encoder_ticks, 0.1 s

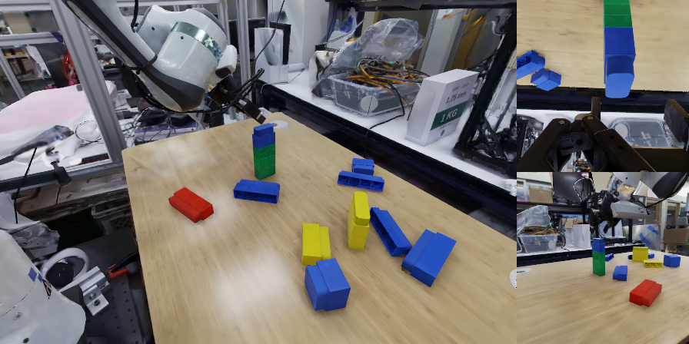R joints -7 2 21 -134 -94 171 105, 578 186 207, 69 1 -72, 1 100 3, 63. Camera 214 -398 474, 44 71 -55, 83 -55 -4
1963,2073,2288,519,974,3990,3240,63

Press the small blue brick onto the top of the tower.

1957,2004,2281,467,1056,4015,3152,63
